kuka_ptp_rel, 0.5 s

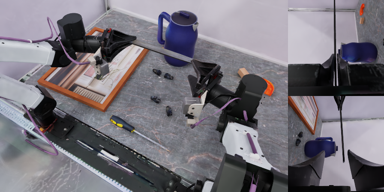R joints 7 63 26 32 -71 -91, 273 -119 242, 20 98 -2, 8 1 100, 57. L joints -18 61 26 34 49 89, 294 103 257, 40 -92 0, -3 -1 -100, 5. Camera -205 -227 716, 54 31 -78, 50 -87 0

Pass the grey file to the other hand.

R: PTP_REL {A1 1.11, A2 3.53, A3 2.53, A4 -0.10, A5 1.25, A6 -1.17}
R: GRIP(58.2)
L: PTP_REL {A1 -0.02, A2 -0.07, A3 -0.11, A4 -0.40, A5 -0.03, A6 -0.17}
L: GRIP(0.0)
